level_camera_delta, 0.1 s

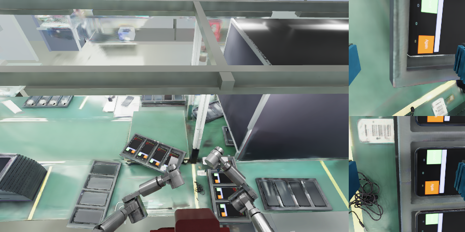R 262 1081 556, 6 99 16, 100 -6 -1, 74. L -13 1061 527, -5 92 38, 34 -34 88, 73. Camera 1220, 1 72 69, 100 -2 0

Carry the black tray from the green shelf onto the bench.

R500500500500500500499 L500487500500500500501
